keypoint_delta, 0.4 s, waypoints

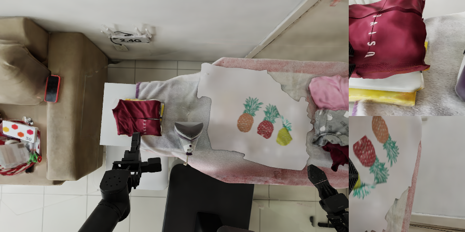R 578 936 -183, -32 43 85, 94 1 35, 0. L -157 961 -49, -3 79 61, 2 62 -79, 10. Camera 1089, 0 100 4, 100 0 0

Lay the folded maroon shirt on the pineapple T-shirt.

R500500500500500500500500500 L544408533502494510502506494
